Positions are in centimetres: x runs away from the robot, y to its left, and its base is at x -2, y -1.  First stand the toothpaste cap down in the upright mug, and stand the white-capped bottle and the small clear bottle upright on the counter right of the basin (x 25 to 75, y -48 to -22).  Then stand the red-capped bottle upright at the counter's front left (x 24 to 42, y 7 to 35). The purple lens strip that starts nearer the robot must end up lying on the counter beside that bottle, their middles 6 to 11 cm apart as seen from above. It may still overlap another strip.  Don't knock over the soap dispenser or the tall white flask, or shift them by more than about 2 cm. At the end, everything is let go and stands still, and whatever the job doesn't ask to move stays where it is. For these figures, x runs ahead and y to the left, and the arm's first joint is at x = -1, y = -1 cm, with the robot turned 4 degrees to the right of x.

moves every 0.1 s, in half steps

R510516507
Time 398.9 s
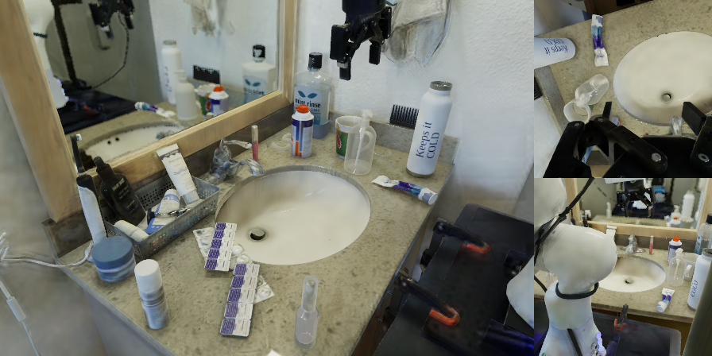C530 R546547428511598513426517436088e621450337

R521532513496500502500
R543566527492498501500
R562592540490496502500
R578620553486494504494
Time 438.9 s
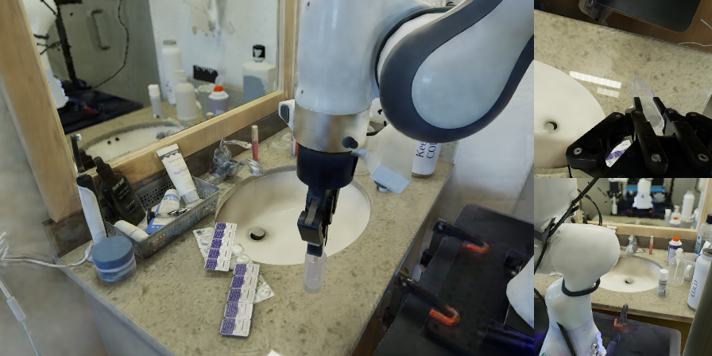C530 R520590354499600500459500409021e609450338

R576498685499518498490
R580500683499518498490
R586500678501516497490
R595500674503516497490
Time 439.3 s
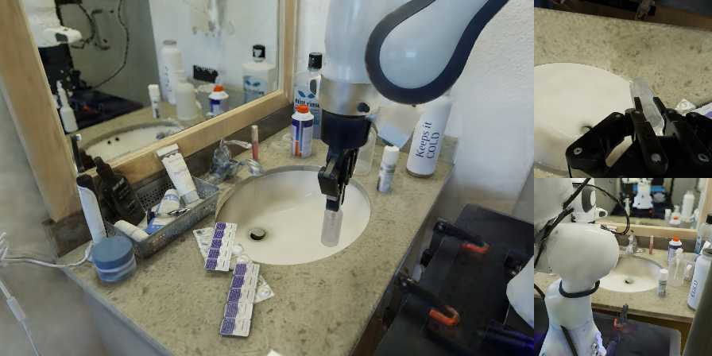C530 R531590381499600499450498414021e613449340

R608502669503516497490
R618504662503516497490
R633506651503516497490
R641506645503516497490
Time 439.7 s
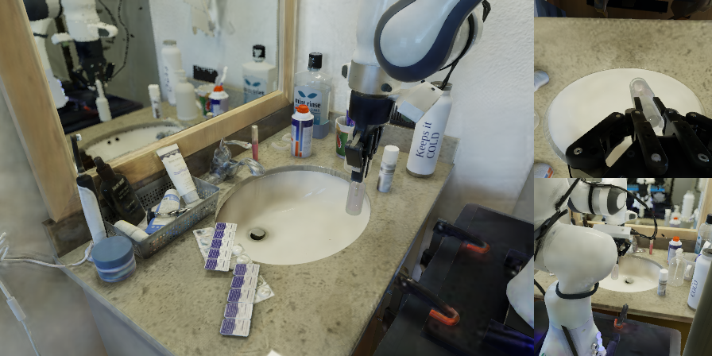C530 R546590402499600499442499418021e614449342

R652508634503516497490
R657508627503516497490
R659510622503514497490
R658512618503514497490
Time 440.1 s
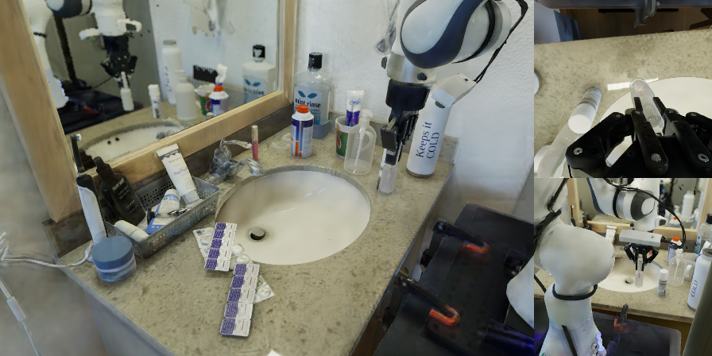C530 R571590422499600499434498425021e617449345

R638518609503512497490
R620526602503510497490
R582548581502506495490
R557570564501502493490
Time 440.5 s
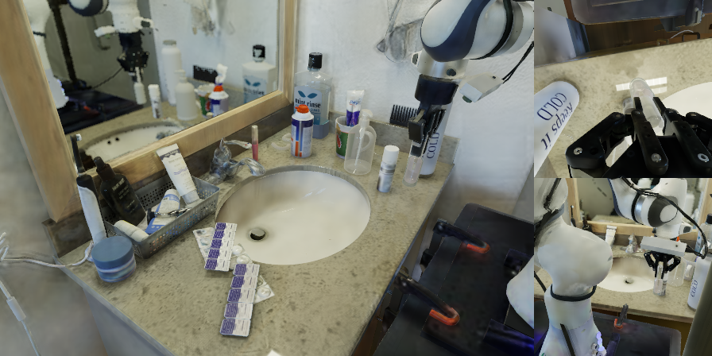C530 R587592432497600499429497430021e617450349

R531564545501500493490
R518550536501500493490
R512532532
R509518531
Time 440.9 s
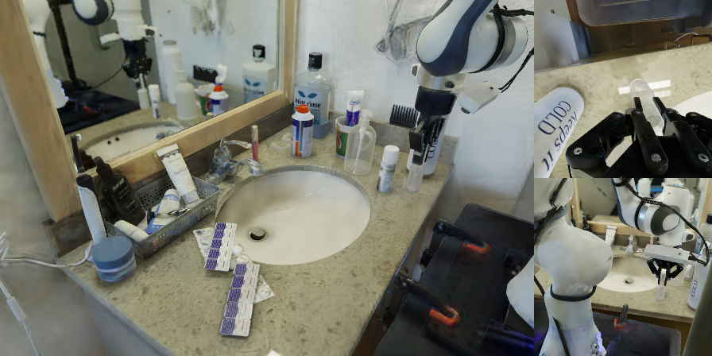C530 R589598434499600499429498430020e614450355

R508512527
R507510525
R507510521
R507510516
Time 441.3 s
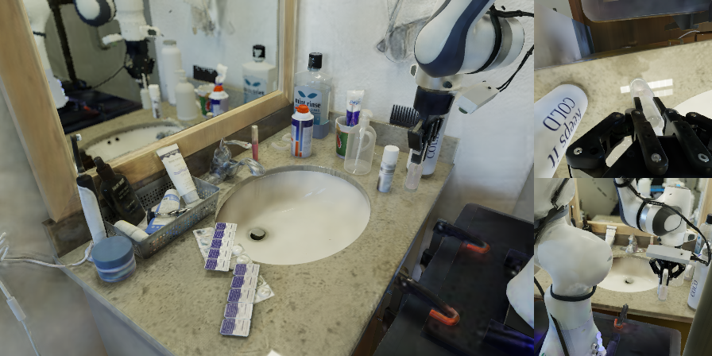C530 R590599436500600500429500430020e613451358

R506508508
R503504503
hold
R499496498
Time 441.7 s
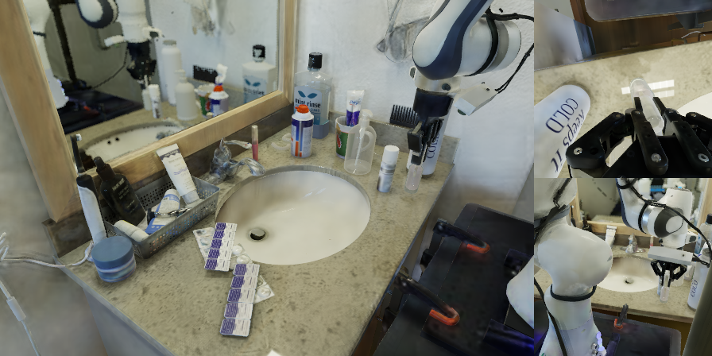C530 R590600437500600500429500430020e612451360

R499496498
R499496498
R498496496
R498496496
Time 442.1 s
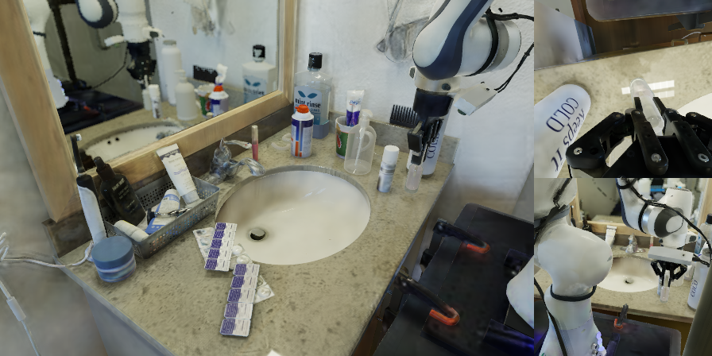C530 R590600437501600500429500429020e612451360

R498496496
R498496496
R498496496
R498496496
R500496496
R500498496
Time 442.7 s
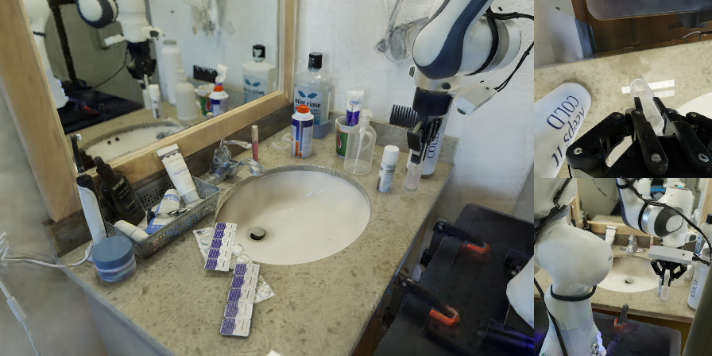C530 R590599438500600500429500429020e612451359

R502500495
R501500493
R501500493
R500500496
hold
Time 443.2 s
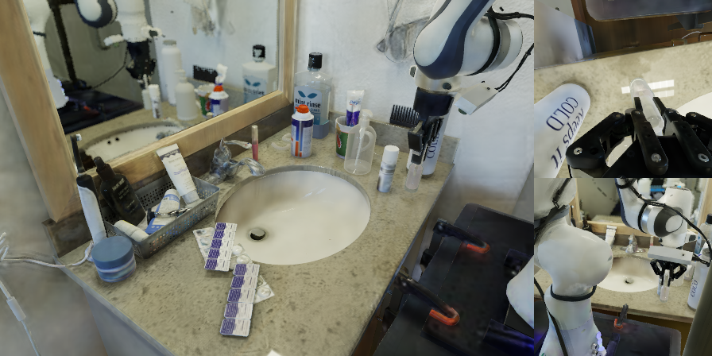C530 R590599437500600500429500429020e612451359

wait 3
R500508500
R500514500
R500522500
R499526503
R498526505
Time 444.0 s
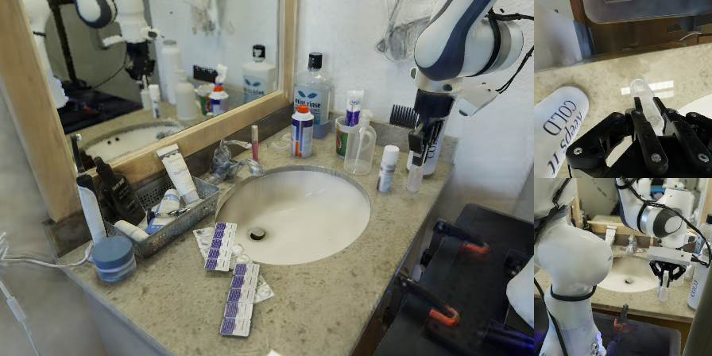C530 R590600436501600499429500429020e612451359

R497522508
R498518510501500502540
R498514510501500502540
R498512510503500501540
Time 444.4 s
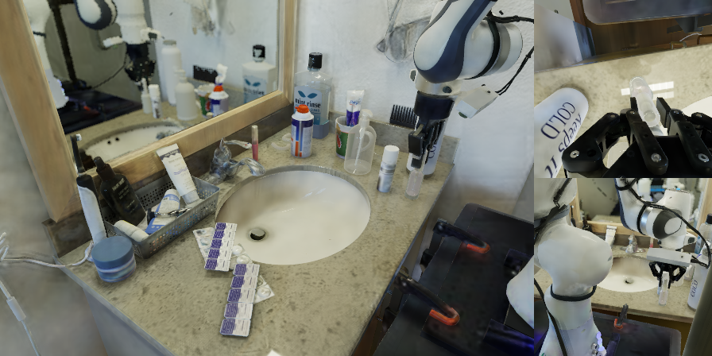C530 R591601436501600499429500429035e612451360

R496512511503500501537
R497488508501500502528
R497464503500500500518
R499414503500500500509
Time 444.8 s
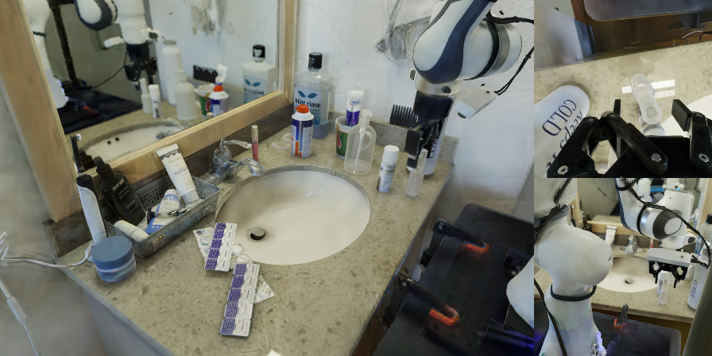C530 R590600437500600501429501430068e612451359

R499368503
R484348509
R470346516
R430378534
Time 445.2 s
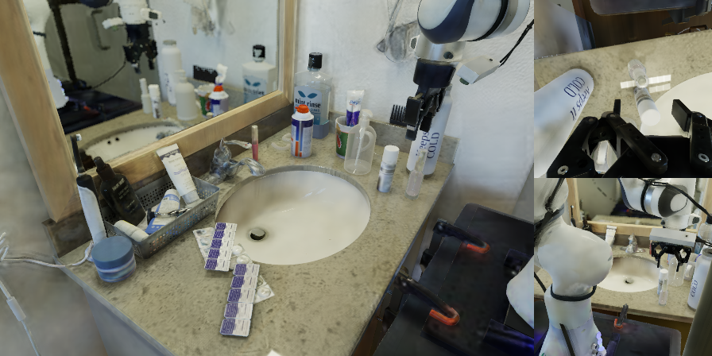C530 R587585439498600501429499429068e618450348

R397412553
R364444574496500495500
R348464592493502494500
R345484613490502493500
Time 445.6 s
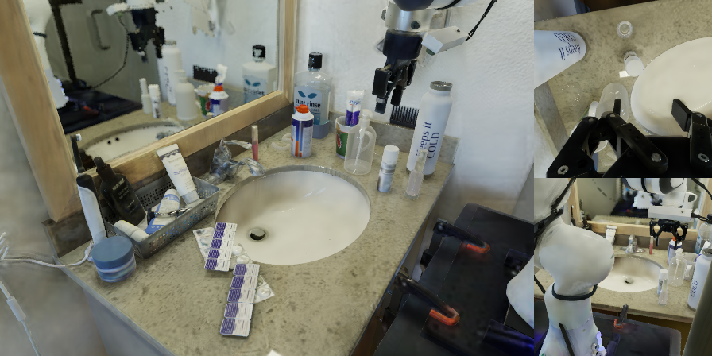C530 R570572448497600504430500429068e616450350

R350498630490502493500
R357512645490502493508
R362520656492504493508
R367526663492504493512
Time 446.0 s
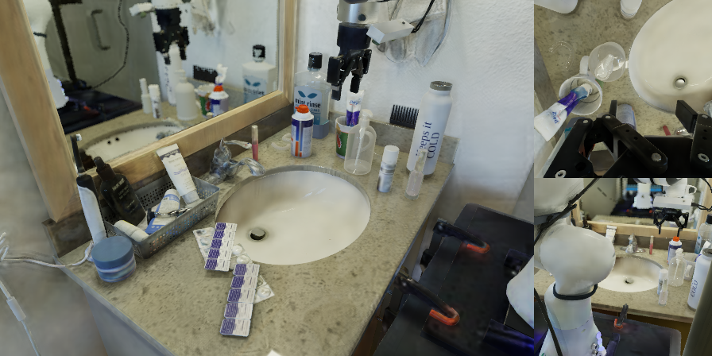C530 R546571468497600504430501429076e599456370

R368528666492504493507
R377530662490502493510
R385532659491502495505
R420526615492502497500
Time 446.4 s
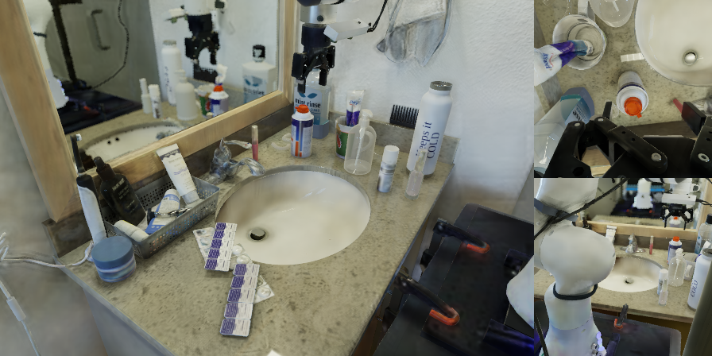C530 R529574489499600503430501428087e585468387

R454518573492504497500
R482508539492504497500
R497496519493504499500
R504490509493504499500
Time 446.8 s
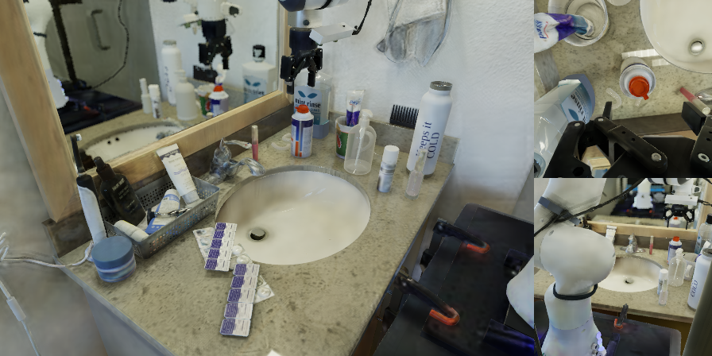C530 R524577496500600502430502428087e580476393

R508492503493504499500
R507496501496504500500
hold
R499506498
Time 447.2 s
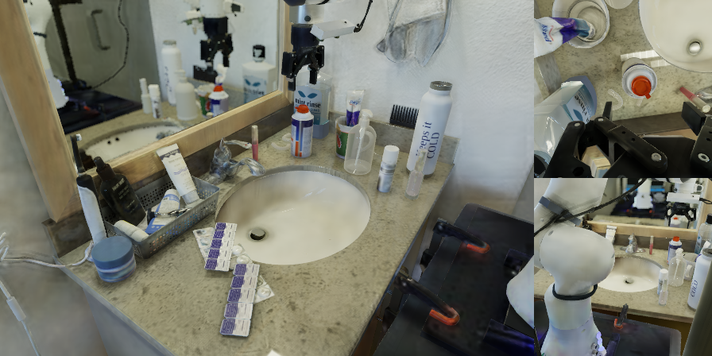C530 R525575497500600500429500430087e581476394

R498506496
R498504496
hold
hold
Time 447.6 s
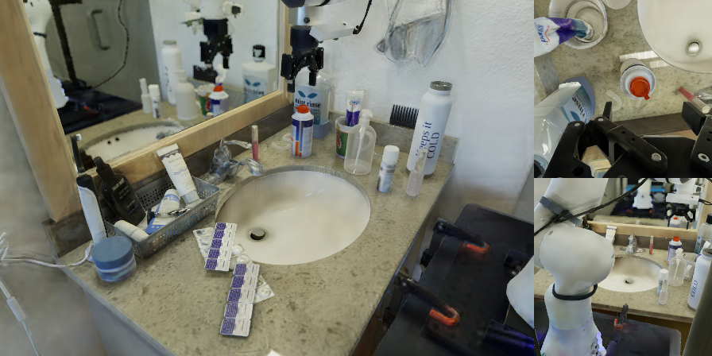C530 R525576496500600500429500430087e580477395

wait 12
R502520499
R502544499
R504582498
R504616500
R503624501
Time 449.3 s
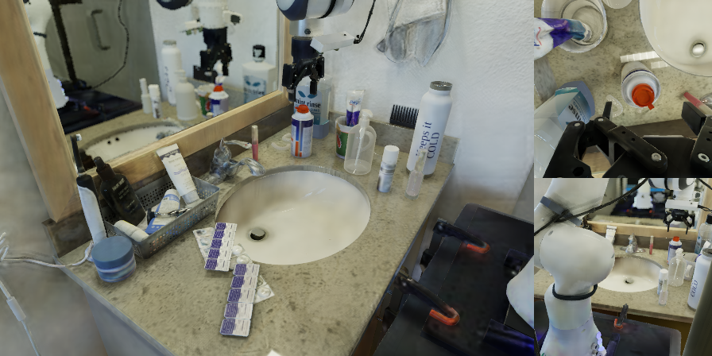C530 R526585496500600500429500430087e580478396

R501618502
R498594501
R497572499
R496544500
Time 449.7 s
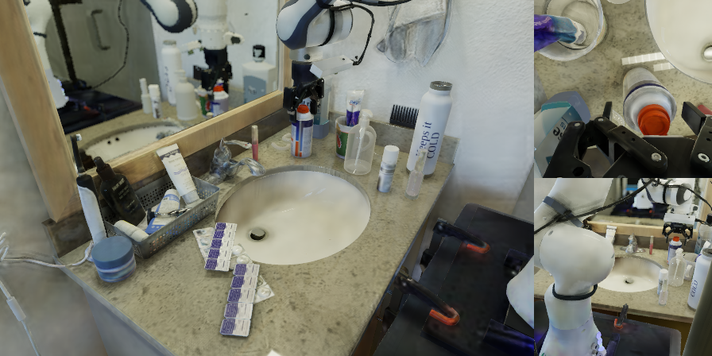C530 R527598495502600500429501430087e578483399

R494524501
R492514501
R492510501
R491510500
R493510499
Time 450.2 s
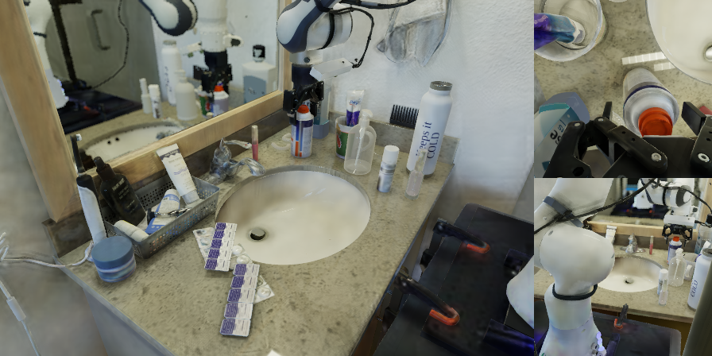C530 R527599495501600501429501430087e577483399

R494510501499498503460
R496510500499498503460
R498508501499498503460
R499504503498500501460
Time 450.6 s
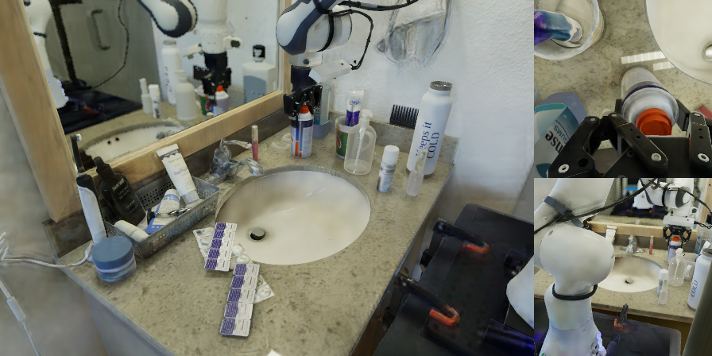C530 R526600495501600501429501430065e577484399

R501502502498500501460
R500502500498498501460
R500502500498498501460
hold
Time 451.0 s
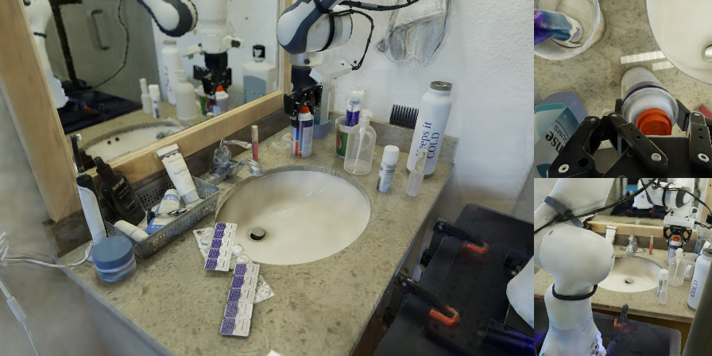C530 R526600495500600500429500430065e578484400

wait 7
R500478500
R499454498
R496428476
R493402455499498498490
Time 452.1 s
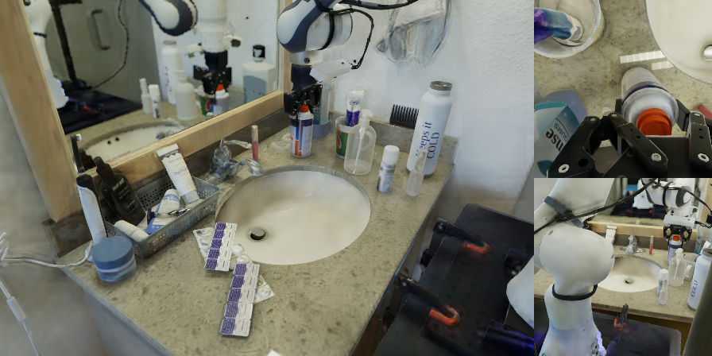C530 R525599495500600500430500429065e578482399

R488402400499494498490
R488412350499490498490
R491432303500486496490
R495444279502486495490
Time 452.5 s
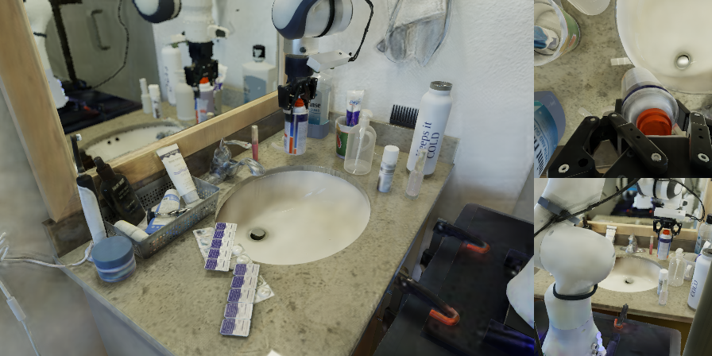C530 R520591478499600497434497425065e580473390

R500452274505486496490
R504454275507488497490
R509456279508488499490
R511456285510488498490
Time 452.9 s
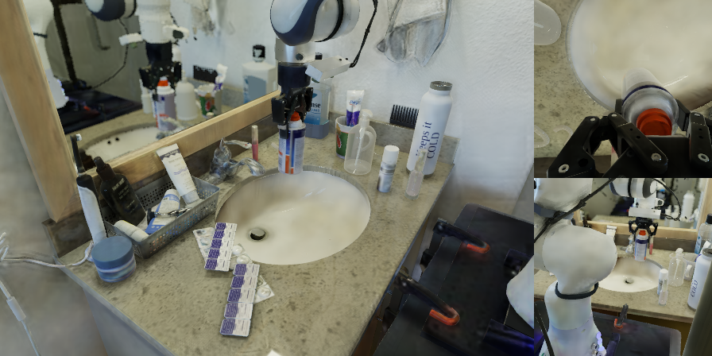C530 R515589447500600496442496419065e585462375

R511458289510488498490
R508460293511488500490
R505464296511488500490
R504468299510488502490
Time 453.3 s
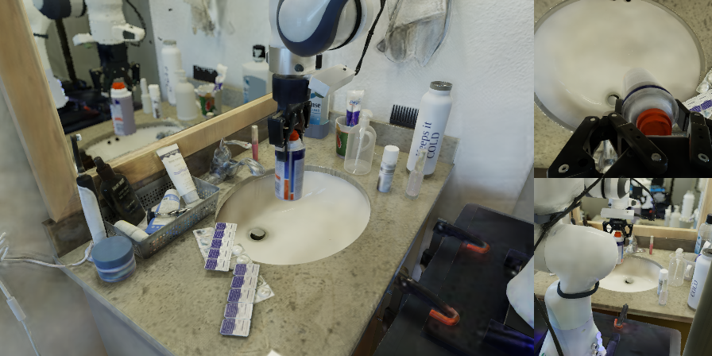C530 R512587415501600495449497414065e591455361

R501472302510488502490
R500476305510490502490
R499478307510490502490
R495480307509490505490
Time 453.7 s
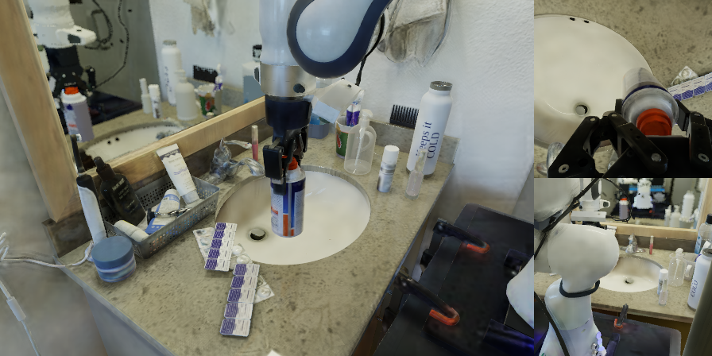C530 R509587389502600497456498410065e596452352

R494482310509490505490
R490482312507492506490
R493486332505494506490
R492488350505494506490
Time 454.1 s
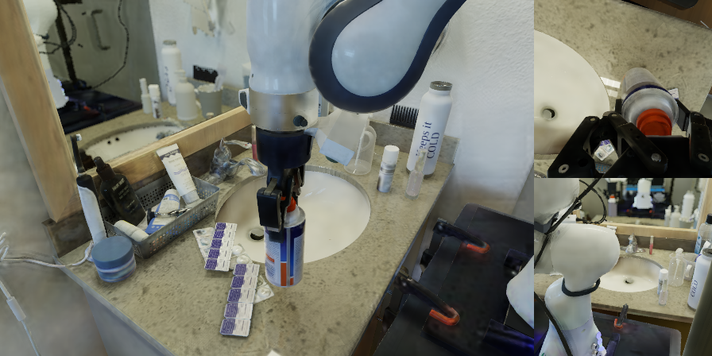C530 R506588356503600498465499406065e598451345

R496510399505498506490
R497532435504500505490
R500556471504504505490
R499572494503504503490
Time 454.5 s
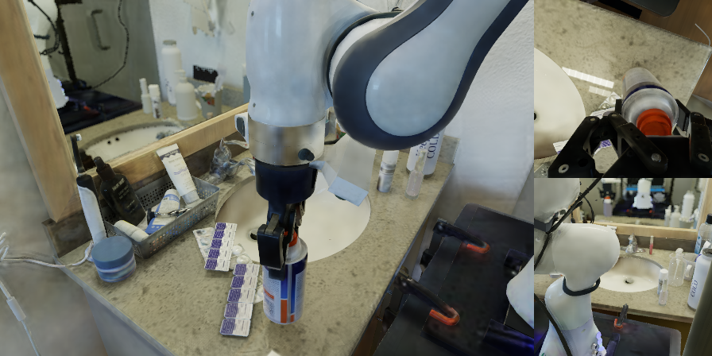C530 R506593344501600498468499405065e596451344

R499554503503504503490
R498532505505504502490
R495508509506506504490
R492492512506506504490
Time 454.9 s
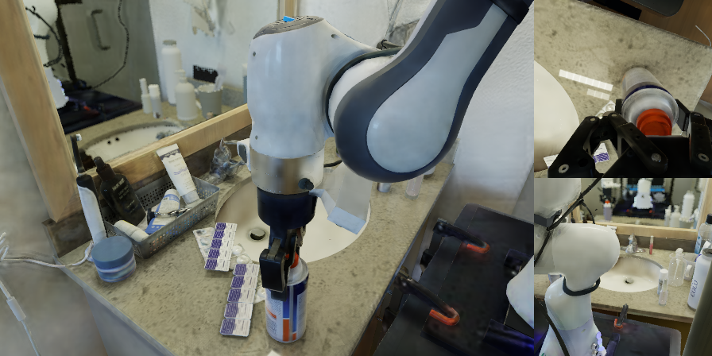C530 R507600343502600497467498406065e589453346

R492484512507504506490
R492486512506504504490
R496486511506504504490
R497486508
